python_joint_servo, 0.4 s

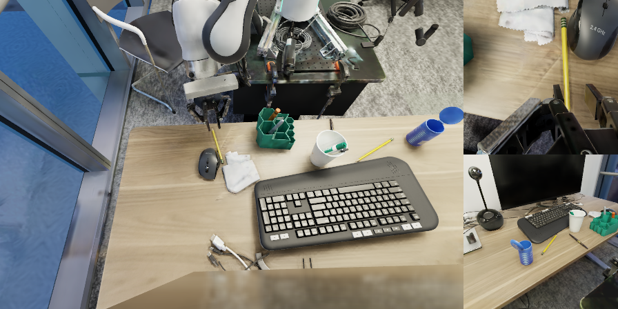R joints -16 42 -17 -109 72 150 71, 565 -324 64, 40 13 -91, 29 -96 -1, 31. Camera 958 -261 651, -44 0 -90, -2 100 1
arm.servo_j([-0.280, 0.739, -0.295, -1.906, 1.255, 2.624, 1.243])
arm.gripper.move(0.031)

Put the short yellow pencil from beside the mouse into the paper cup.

arm.servo_j([-0.315, 0.827, -0.254, -1.844, 1.284, 2.644, 1.203])
